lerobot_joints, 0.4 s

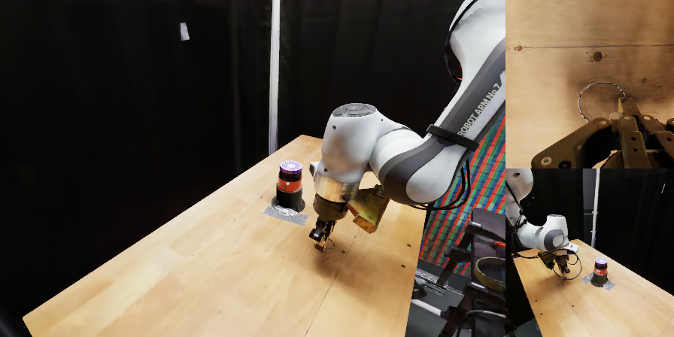R joints 14 27 9 -128 -15 158 33, 504 221 13, 6 -1 -100, -2 100 -1, 1. Camera 350 671 473, 56 -68 -48, -77 -63 0
{"j1.pos": 13.8, "j2.pos": 27.2, "j3.pos": 8.8, "j4.pos": -128.1, "j5.pos": -15.0, "j6.pos": 158.5, "j7.pos": 33.5, "grip.pos": 1}

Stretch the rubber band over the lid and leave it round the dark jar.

{"j1.pos": 23.9, "j2.pos": 25.9, "j3.pos": -2.3, "j4.pos": -133.2, "j5.pos": -25.0, "j6.pos": 170.7, "j7.pos": 43.2, "grip.pos": 0}
